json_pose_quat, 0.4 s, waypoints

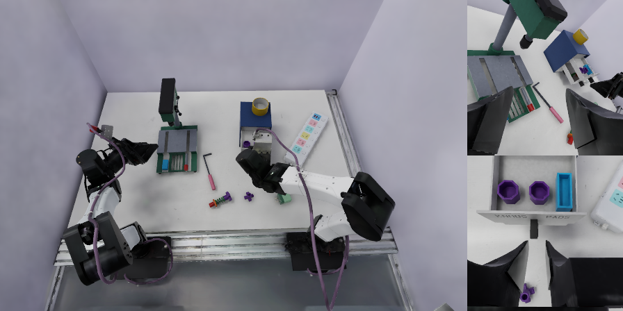R 283 -113 124, 85 -5 -53, -4 -100 3, 24. L 305 272 209, 82 -58 -3, -45 -68 58, 75. Camera -184 -2 954, 51 -2 -86, -3 -100 1
{"right": {"position": [0.283, -0.113, 0.124], "rotation": [0.023, 0.873, -0.012, 0.487], "gripper": 0.024}, "left": {"position": [0.305, 0.272, 0.209], "rotation": [0.402, 0.719, 0.001, 0.567], "gripper": 0.075}}

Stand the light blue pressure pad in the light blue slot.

{"right": {"position": [0.228, -0.132, 0.145], "rotation": [0.016, 0.868, -0.020, 0.497]}, "left": {"position": [0.306, 0.271, 0.180], "rotation": [0.385, 0.729, -0.221, 0.520], "gripper": 0.070}}
